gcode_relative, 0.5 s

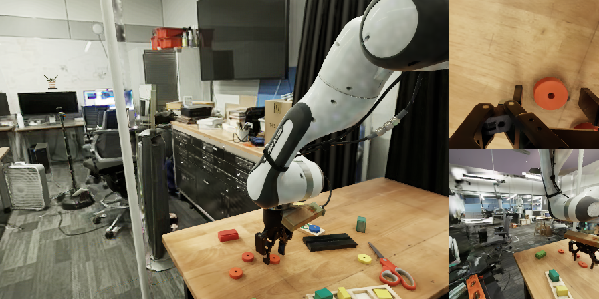R 558 -157 15, 0 0 -100, 4 100 0, 60. Camera 127 430 515, 72 -66 -24, -68 -73 -1

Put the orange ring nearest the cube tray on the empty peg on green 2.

G91 G1 X0.3 Y0.3 Z0.2 A0.0 B0.0 C0.0 S16.1
